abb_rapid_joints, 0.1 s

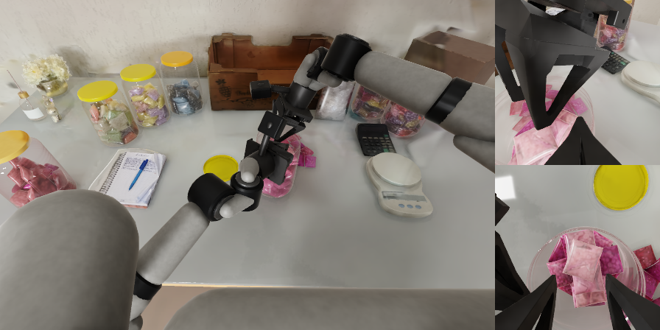R joints -54 29 -48 -97 -3 42 -79, 541 -10 205, -8 38 -92, 99 9 -5, 43. L joints 7 34 -30 -142 18 33 4, 492 -26 200, 76 -61 -23, -63 -78 0, 0. Torso joints 560. Base. Camera 65 60 586, 69 0 -72, 1 -100 0
T_ROB_R: MoveAbsJ [-53.8,29.1,-47.5,-97.1,-3.3,42.5,-78.9], vmax, fine, tool0;
T_ROB_R: g_MoveTo 42.9;
T_ROB_L: MoveAbsJ [7.3,33.9,-30.2,-141.8,18.2,33.3,3.5], vmax, fine, tool0;
T_ROB_L: g_MoveTo 0.0;
Set_torso [560.0];
Set_base [0.0,0.0,0.0];

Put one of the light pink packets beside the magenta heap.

T_ROB_R: MoveAbsJ [-54.3,27.8,-48.9,-96.3,-4.3,45.4,-78.3], vmax, fine, tool0;
T_ROB_R: g_MoveTo 43.4;
T_ROB_L: MoveAbsJ [7.3,34.1,-30.1,-141.4,19.1,34.9,3.5], vmax, fine, tool0;
Set_base [-0.2,-0.1,0.0];
